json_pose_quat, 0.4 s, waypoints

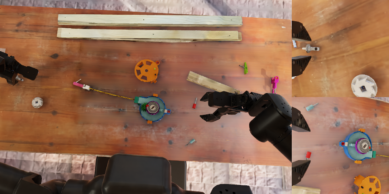R 338 -251 130, 0 42 -91, 100 1 0, 62. L 441 600 59, 9 32 -94, -96 26 0, 33. Camera 141 -22 1122, 22 2 -97, 7 -100 0
{"right": {"position": [0.338, -0.251, 0.130], "rotation": [0.153, -0.688, -0.692, -0.154], "gripper": 0.062}, "left": {"position": [0.441, 0.600, 0.059], "rotation": [0.133, -0.599, 0.783, 0.102], "gripper": 0.033}}

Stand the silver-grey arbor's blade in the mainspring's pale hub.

{"right": {"gripper": 0.063}, "left": {"position": [0.440, 0.594, 0.036], "rotation": [0.294, -0.564, 0.740, 0.220]}}
